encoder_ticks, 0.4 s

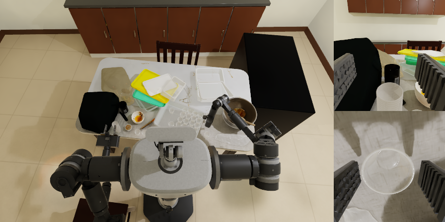R joints -60 61 50 -89 40 96 -31, 467 -323 44, 0 -1 -100, 91 -42 0, 56. L joints -44 -103 96 -117 25 -26 -10, 373 397 199, 99 -7 12, -7 -100 0, 56. Camera -179 15 1399, 49 -1 -87, -2 -100 0
1367,2747,2617,1036,2499,3144,1690,56,1544,872,3144,718,2331,1754,1937,56

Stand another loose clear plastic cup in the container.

1363,2749,2615,1041,2496,3136,1684,37,1544,872,3144,718,2331,1754,1937,56
